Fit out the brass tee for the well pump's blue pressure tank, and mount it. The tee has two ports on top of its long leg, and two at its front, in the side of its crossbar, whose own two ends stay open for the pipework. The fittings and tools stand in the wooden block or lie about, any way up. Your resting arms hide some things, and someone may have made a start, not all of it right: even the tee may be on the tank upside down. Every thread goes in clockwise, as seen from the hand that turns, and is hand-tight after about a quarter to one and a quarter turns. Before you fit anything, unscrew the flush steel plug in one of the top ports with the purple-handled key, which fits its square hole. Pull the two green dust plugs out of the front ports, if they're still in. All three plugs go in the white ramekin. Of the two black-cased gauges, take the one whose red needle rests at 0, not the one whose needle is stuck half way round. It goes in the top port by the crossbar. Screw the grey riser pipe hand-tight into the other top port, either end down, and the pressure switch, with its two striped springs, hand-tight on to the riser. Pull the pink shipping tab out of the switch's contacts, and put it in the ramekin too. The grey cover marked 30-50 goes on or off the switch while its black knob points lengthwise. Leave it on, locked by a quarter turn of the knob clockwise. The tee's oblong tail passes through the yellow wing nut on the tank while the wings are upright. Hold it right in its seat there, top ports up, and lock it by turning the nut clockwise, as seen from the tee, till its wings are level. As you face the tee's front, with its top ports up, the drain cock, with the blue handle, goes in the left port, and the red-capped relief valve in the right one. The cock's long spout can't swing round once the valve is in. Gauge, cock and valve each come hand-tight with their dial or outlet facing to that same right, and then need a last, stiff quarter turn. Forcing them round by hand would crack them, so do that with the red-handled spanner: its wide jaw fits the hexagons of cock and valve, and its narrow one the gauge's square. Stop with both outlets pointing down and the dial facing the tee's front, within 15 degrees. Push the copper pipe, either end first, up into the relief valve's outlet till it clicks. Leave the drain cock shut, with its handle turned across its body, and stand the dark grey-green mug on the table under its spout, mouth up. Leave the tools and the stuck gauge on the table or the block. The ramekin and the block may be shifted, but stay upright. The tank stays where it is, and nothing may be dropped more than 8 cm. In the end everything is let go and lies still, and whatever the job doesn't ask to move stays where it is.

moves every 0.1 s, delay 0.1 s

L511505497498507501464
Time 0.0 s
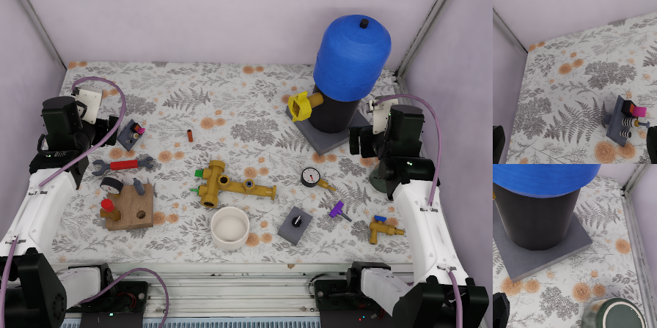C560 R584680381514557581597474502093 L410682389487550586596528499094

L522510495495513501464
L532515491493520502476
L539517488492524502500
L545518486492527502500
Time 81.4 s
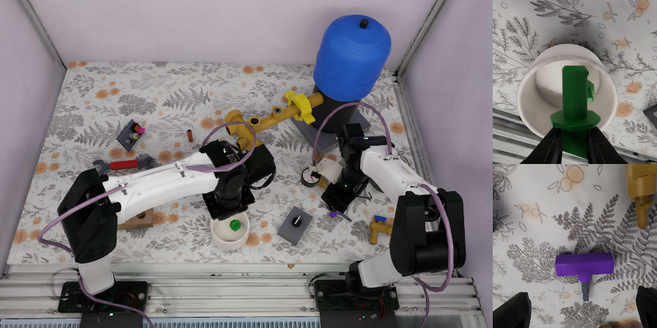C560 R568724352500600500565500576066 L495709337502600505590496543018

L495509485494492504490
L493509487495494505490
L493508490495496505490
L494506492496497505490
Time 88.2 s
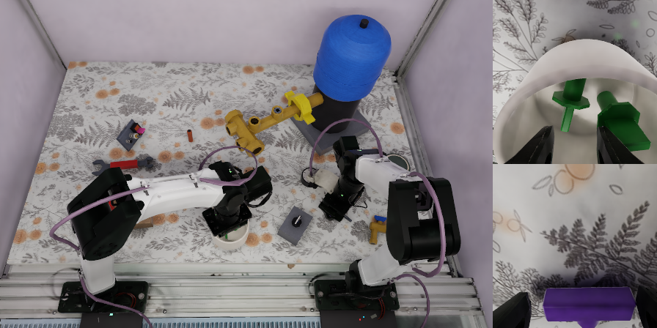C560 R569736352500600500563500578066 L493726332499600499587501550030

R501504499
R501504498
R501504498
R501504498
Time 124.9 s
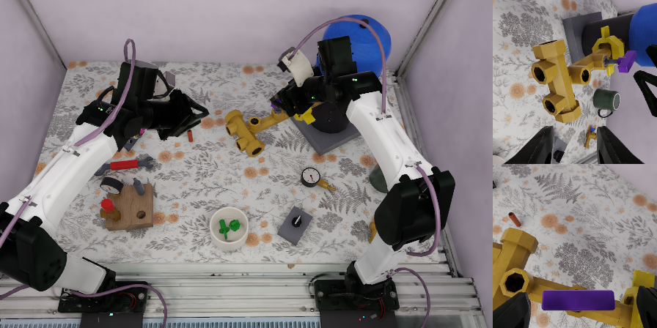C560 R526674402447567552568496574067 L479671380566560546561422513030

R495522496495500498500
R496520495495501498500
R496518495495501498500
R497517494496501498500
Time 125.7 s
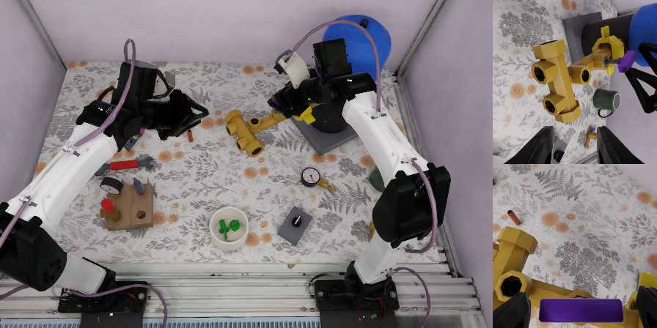C560 R525677402447569550567497574067 L479671380566560546561422513030

R499506496
R500501499500500499460
R500500499500500500460
R501499499500500500460
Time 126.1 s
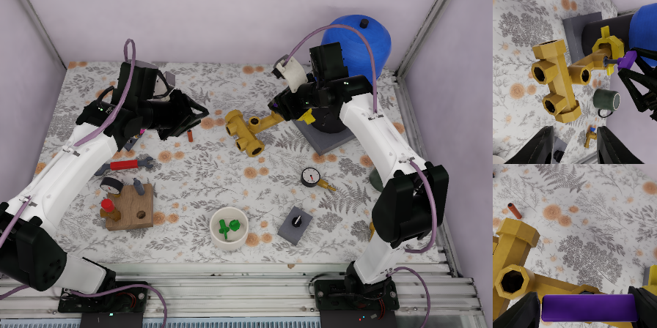C560 R524680401448570549568499574053 L479671380566560546561422513030

R501499499500500500460
R501499499500500500460
R501499499500500500460
hold
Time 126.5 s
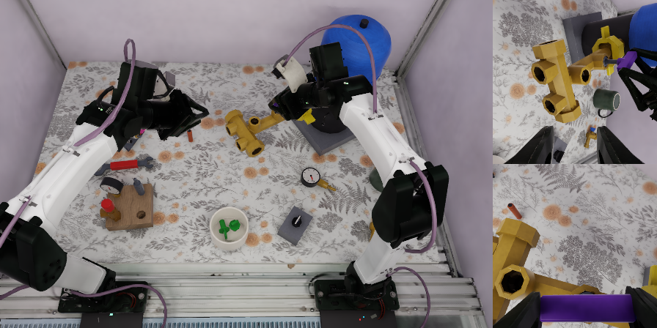C560 R524680401448570549568499574052 L479671380566560546561422513030

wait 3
R500502494499492499490
R499504489498484499490
R499504488497484499490
R498504487495479499490
R498505486494476500490
R499503489494474500490
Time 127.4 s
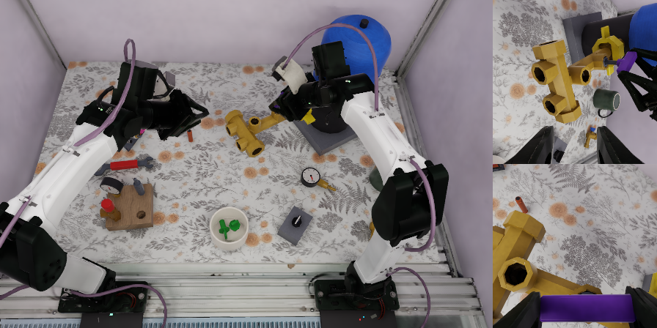C560 R524680401444570544558496581052 L479671380566560546561422513030

R500502490494474501490
R500501493495479501490
R500500496497484501490
R501499499498488501490
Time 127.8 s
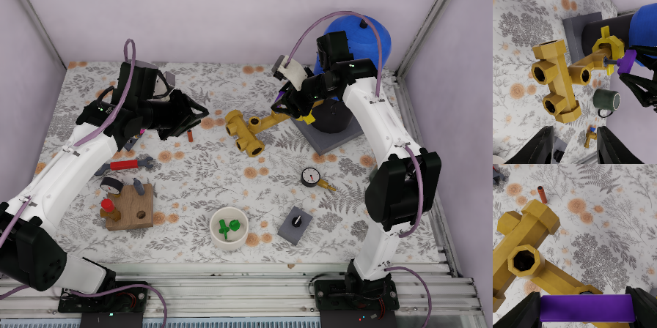C560 R524680401437571531541497591052 L479671380566560546561422513030

R501498501499491501490
R501499501499494502490
R501499500499496502490
R501498501499497502490
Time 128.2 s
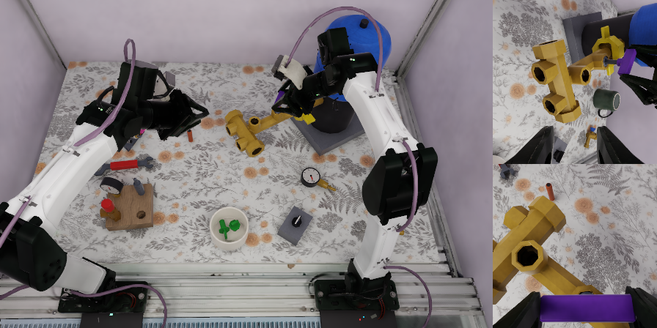C560 R524680401435572526535497594052 L479671380566560546561422513030

R501498501499497502490
R501498501499497502490
hold
hold
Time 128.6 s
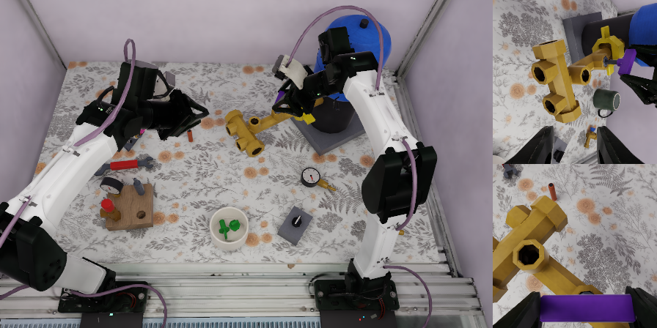C560 R524680401434571524533498594052 L479671380566560546561422513030

hold
hold
hold
hold
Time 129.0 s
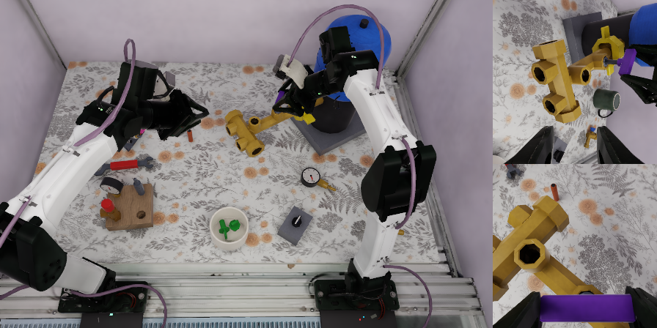C560 R524680401434571523532499595052 L479671380566560546561422513030

hold
R500499501500501500517
R500499501500501500517
R500499501500501500516
hold
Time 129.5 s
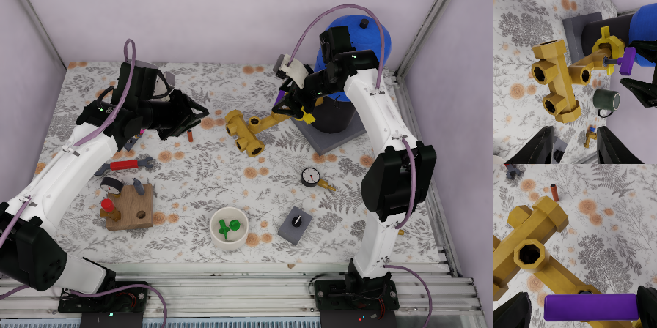C560 R524679401434571523532499595067 L479671380566560546561422513030

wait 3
R503498495498500500500
R507495491497500500500
R513488494498502500500
R517481498501504500500
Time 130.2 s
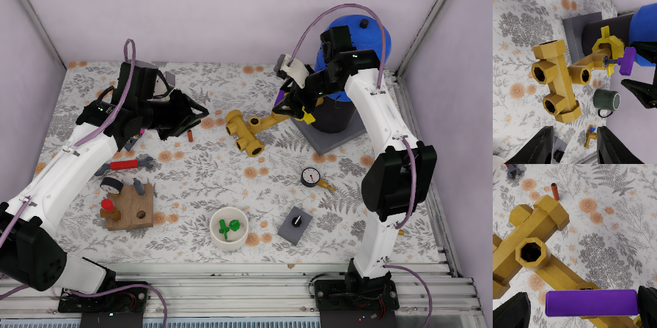C560 R525679401434571523533500595067 L479671380566560546561422513030

R517477503503509500500
R514477505504513500500
R508480501503518500500
R505480499504522499500
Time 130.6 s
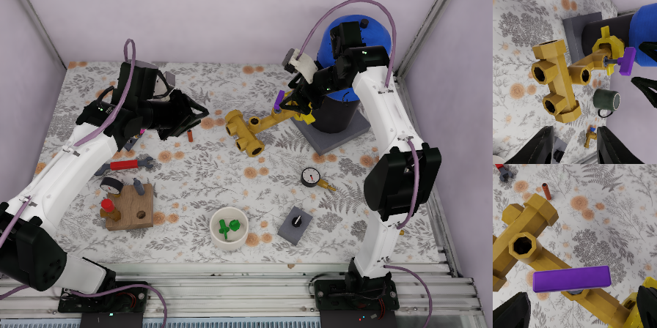C560 R529676402436571528540501592067 L479671380566560546561422513030

R503485496503526499500
R500491495502528499500
R497496496501529499460
R499499498501530499460
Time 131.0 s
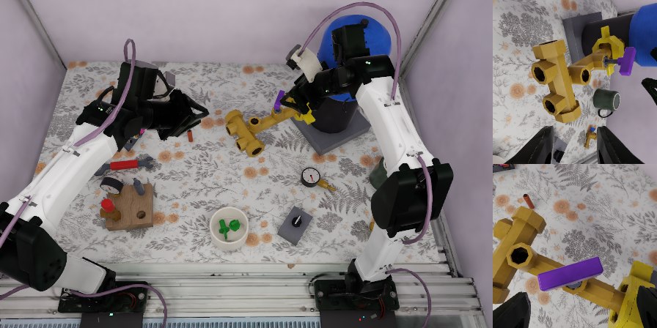C560 R530672400443572541559500581061 L479671380566560546561422513030

R501498500502531499473
R503497500503532499500
R504496500503532499500
R504495499503533499500
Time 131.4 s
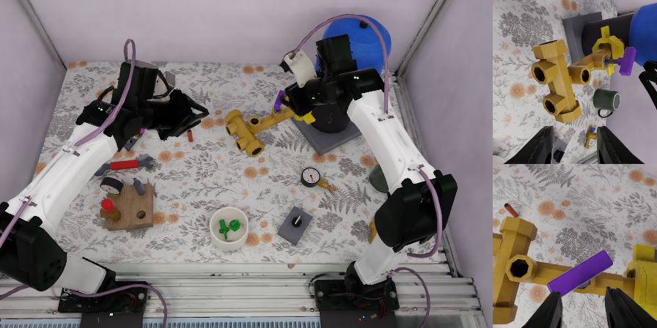C560 R529673398456574552577501564028 L479671380566560546561422513030

R505496499503533499500
R506497498503533499500
R507498496503533498500
R509497496503533498500
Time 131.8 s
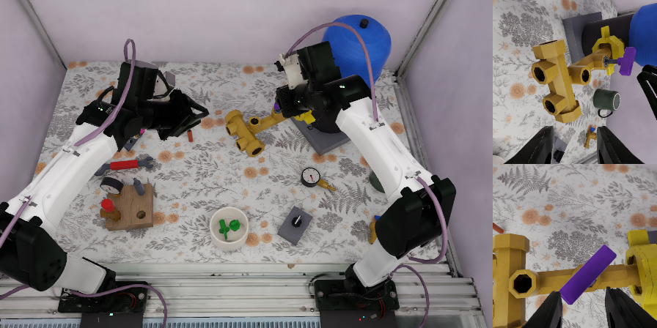C560 R527673397471574560591501543028 L479671380566560546561422513030

R509497494503533497500
R510498493503533497500
R510497494502533497500
R509497496502533496500
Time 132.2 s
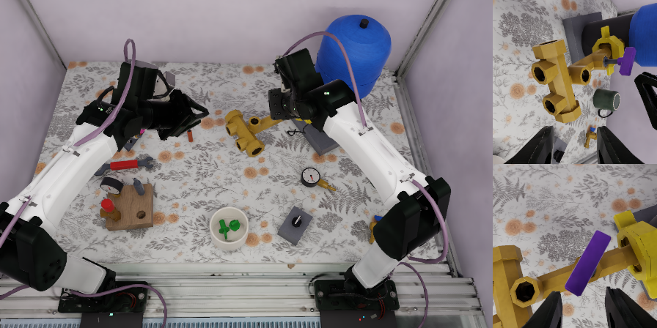C560 R526674394488575565598500518028 L479671380566560546561422513030

R509498497502533495500
R509499495502532494500
R507498495503530495500
R506496496503527495500
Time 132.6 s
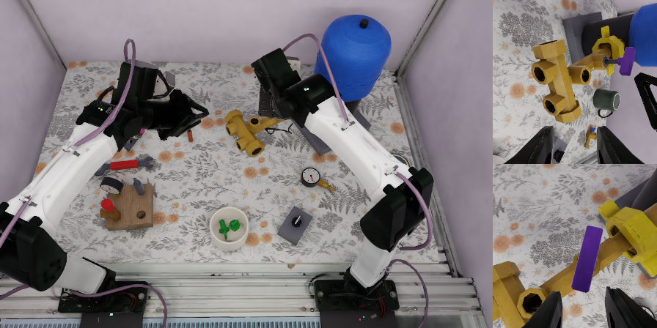C560 R524673393505576565600500492028 L479671380566560546561422513030

R508495497504521495500
R508495498504515495500
R507496498504511494500
R503493500505509495500
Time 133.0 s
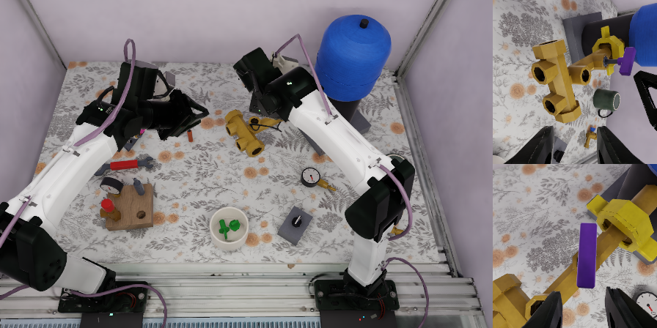C560 R523673393516576563597500475028 L479671380566560546561422513030

R499493503505507495500
R500495502504506495500
R504496501504505494500
R506497499503504494500
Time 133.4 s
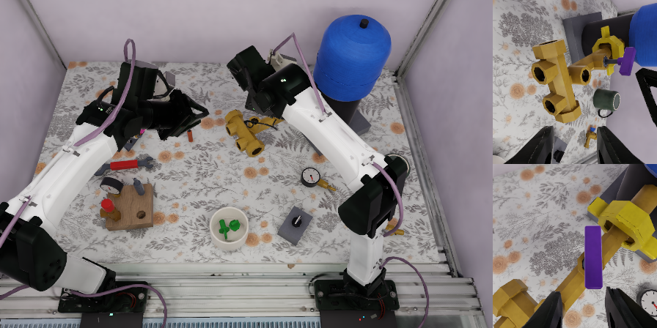C560 R522672394518575564596501471028 L479671380566560546561422513030

R507496499503503494500
R506496499503502494500
R505496499504502494500
R504496500504502495500
